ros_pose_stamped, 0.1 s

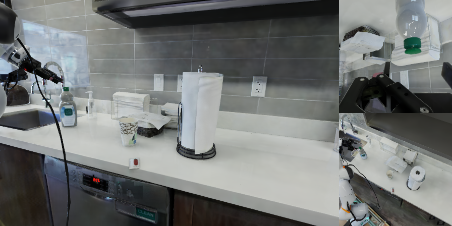R 490 534 258, 64 -52 -56, 65 76 3, 77. Camera 12 -460 312, 84 50 -22, 52 -85 3
pose: {position: {x: 0.4902, y: 0.5343, z: 0.2584}, orientation: {x: 0.312, y: 0.827, z: -0.147, w: 0.444}}
gripper: {position: 0.0768}

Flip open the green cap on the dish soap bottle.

pose: {position: {x: 0.4851, y: 0.5415, z: 0.2451}, orientation: {x: 0.326, y: 0.829, z: -0.165, w: 0.424}}
gripper: {position: 0.0764}
